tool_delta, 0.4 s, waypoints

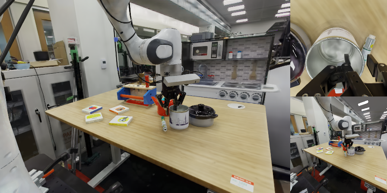R 103 268 626, 0 100 0, -96 0 -27, 36. Camera 348, -2 29 96, 100 6 0

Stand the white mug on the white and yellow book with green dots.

R501503501500500500496
